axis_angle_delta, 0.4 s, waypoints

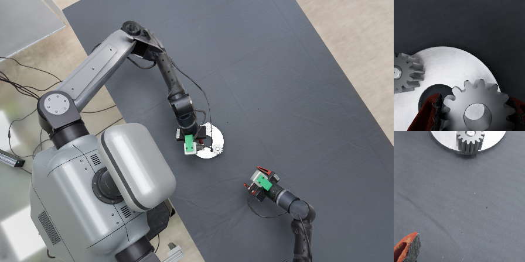R 400 -213 108, -23 67 -71, 94 33 0, 70. L 285 5 73, -7 -51 -86, -88 43 -18, 42. Camera 246 -61 1231, 6 9 -99, 86 -52 0

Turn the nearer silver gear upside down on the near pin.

right position: 0.0 0.0 0.0; gripper: 7.0
left position: 0.9 1.1 0.7; rotation: -0.18 -0.77 -0.61 28.2; gripper: 0.0
